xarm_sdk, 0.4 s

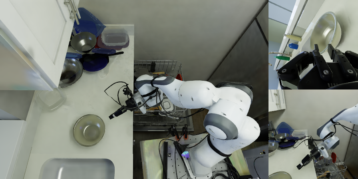R 230 520 137, -35 89 -30, 48 -10 -87, 27. Camera -108 419 1123, 46 -4 -89, -9 -100 0
arm.set_servo_cartesian([229.7, 520.0, 137.3, -108.9, -23.0, 29.3])
arm.set_gripper_position(266)

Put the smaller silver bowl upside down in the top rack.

arm.set_servo_cartesian([226.5, 551.2, 83.8, -94.6, -1.0, 22.7])
arm.set_gripper_position(262)
